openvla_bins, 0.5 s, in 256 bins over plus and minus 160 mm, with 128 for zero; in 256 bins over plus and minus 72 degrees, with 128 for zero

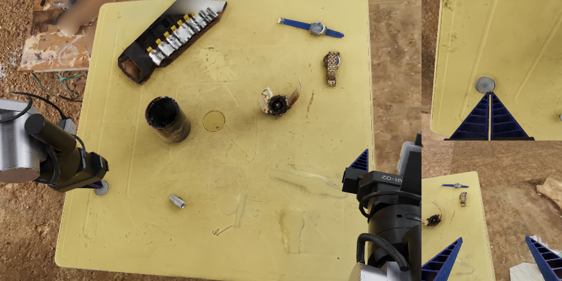R 304 30 664, 31 -59 74, 95 17 -26, 103. L -246 97 918, 22 31 93, 94 -32 -12, 5. Camera 857, -22 -31 -93

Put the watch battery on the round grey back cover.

128 128 128 128 128 128 255 128 128 130 128 128 128 0
